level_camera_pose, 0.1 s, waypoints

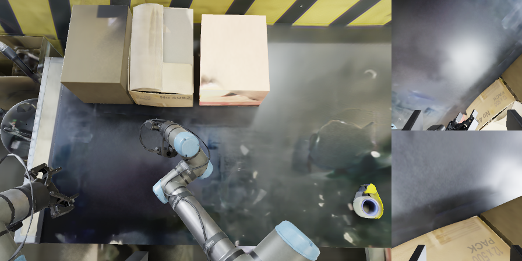R -147 1078 306, -43 79 44, -87 -50 5, 87. L -375 801 45, 22 92 34, -57 -16 80, 88. Camera 1253, 1 97 25, 100 -1 0
R463769326457579544413450505087 L406700261522592534443484580088

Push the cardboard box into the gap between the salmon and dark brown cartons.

done
